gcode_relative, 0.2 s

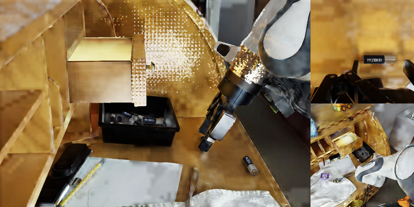R 547 -200 20, 47 8 -88, -18 98 -1, 67. Camera 440 544 396, 26 -89 -37, -96 -28 0

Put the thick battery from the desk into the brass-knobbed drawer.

G91 G1 X-0.3 Y-0.1 Z0.3 A0.0 B0.0 C0.0 S66.9
